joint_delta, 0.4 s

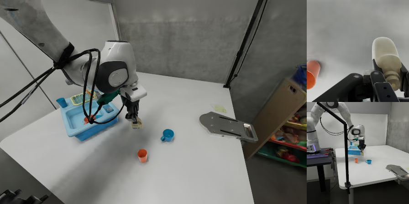R joints -10 39 1 -113 -3 154 68, 606 -86 123, 3 0 -100, 96 29 3, 22. Camera 295 -332 503, 74 34 -58, 40 -92 -3

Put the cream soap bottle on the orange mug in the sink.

R557391514414500462525479
